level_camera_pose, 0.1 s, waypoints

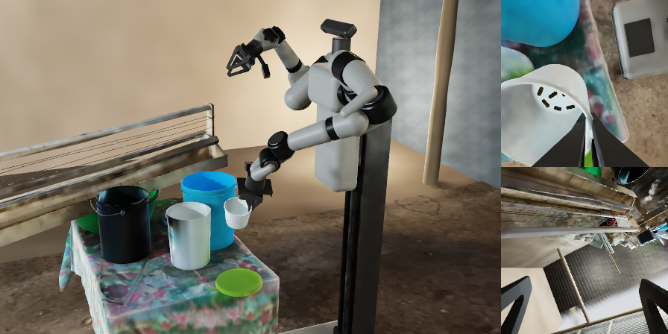R -71 391 2061, -74 60 -30, 1 -43 -90, 89. L 0 728 1633, -14 94 33, 99 10 13, 5. Camera 912, 0 34 94, 100 0 0
R482598765426560470501457410089 L500682658486594533599510513005

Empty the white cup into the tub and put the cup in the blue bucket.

L491670660478587545590500543000
